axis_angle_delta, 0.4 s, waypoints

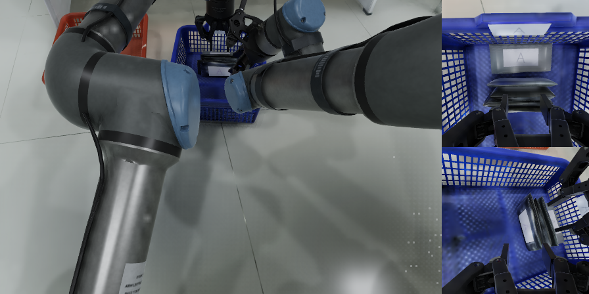R 723 -61 114, 48 39 -79, 87 -27 40, 44. L 820 -20 96, 2 0 -100, -6 -100 0, 44. Camera 0 -3 703, 60 -2 -80, -1 -100 2

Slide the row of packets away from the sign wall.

right position: -0.3 -0.1 0.3; rotation: -0.58 -0.75 0.31 0.1; gripper: 4.4
left position: -0.5 0.1 -0.4; rotation: 0.03 1.00 0.00 1.4
